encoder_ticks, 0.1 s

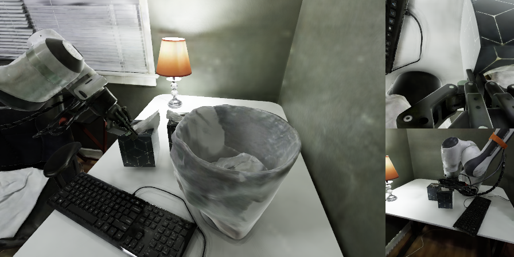R joints 26 17 -23 -126 -46 144 110, 587 -45 164, 19 -49 -85, 93 37 0, 8. Camera 173 -432 522, 78 33 -53, 39 -92 -1
2345,2243,1783,614,1528,3686,3295,8

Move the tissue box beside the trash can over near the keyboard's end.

2347,2249,1786,622,1534,3684,3295,0
